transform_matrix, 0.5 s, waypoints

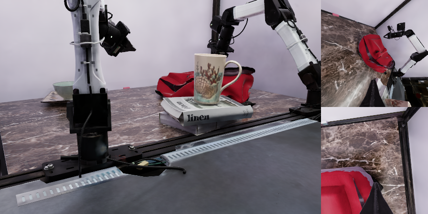R 532 -413 117, 38 -4 -92, -12 -99 0, 0. L 368 129 219, 31 -86 -41, -43 -51 75, 0. Camera -552 563 269, 83 -49 -25, -51 -86 -1
right matrix: 0.918 -0.122 0.378 0.532 -0.113 -0.993 -0.045 -0.413 0.381 -0.002 -0.925 0.117; gripper: 0.000
left matrix: 0.848 -0.430 0.308 0.368 0.054 -0.508 -0.860 0.129 0.526 0.746 -0.408 0.219; gripper: 0.000

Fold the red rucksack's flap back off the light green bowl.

right matrix: 0.931 -0.158 0.329 0.523 -0.151 -0.987 -0.048 -0.407 0.333 -0.005 -0.943 0.055
left matrix: 0.848 -0.431 0.308 0.368 0.054 -0.508 -0.860 0.129 0.527 0.746 -0.408 0.220
